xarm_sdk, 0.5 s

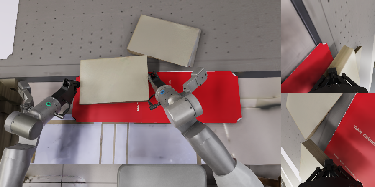R 463 31 72, 61 34 -71, -62 -34 -70, 0. L 450 282 67, 71 -27 -65, 61 -22 76, 0. Camera 154 -3 864, 31 8 -95, 2 -100 -8
right.set_servo_cartesian([463.2, 31.2, 71.9, -135.2, 0.1, -60.9])
right.set_gripper_position(0)
left.set_servo_cartesian([449.9, 282.3, 66.8, 130.7, 0.3, 69.6])
left.set_gripper_position(0)

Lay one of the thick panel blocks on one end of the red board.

right.set_servo_cartesian([416.4, 73.0, 28.4, -135.4, 1.2, -61.6])
left.set_servo_cartesian([420.1, 306.4, 23.9, 130.1, 0.9, 66.7])
